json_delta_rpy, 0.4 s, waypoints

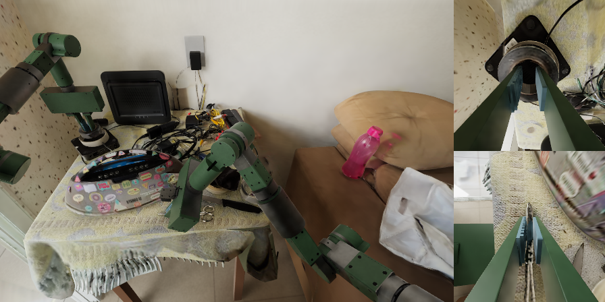R 474 152 18, 13 51 -85, 99 -2 14, 9. L 778 495 81, 6 1 -100, 9 -100 0, 18. Base. Head 0 40. Camera 135 1 509, 77 0 -64, 1 -100 0

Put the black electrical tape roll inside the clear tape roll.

{"right": {"position": {"x": 1.6, "y": 0.2, "z": 1.2}, "rotation": {"roll": 0.0, "pitch": -0.2, "yaw": -0.1}, "grip": 0.28}, "left": {"position": {"x": -1.1, "y": -2.0, "z": -5.8}, "rotation": {"roll": 0.0, "pitch": 0.2, "yaw": -0.3}, "grip": 0.27}}
